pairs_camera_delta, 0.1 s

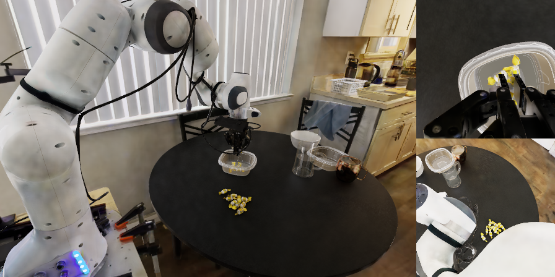R 128 62 994, 0 92 39, -81 -23 55, 12. Camera 583, 1 -91 -41

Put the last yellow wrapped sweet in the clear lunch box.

position x=+34 y=+43 z=+64 rotation rx=+0.0 ry=+0.4 rz=+0.8 grip=-12
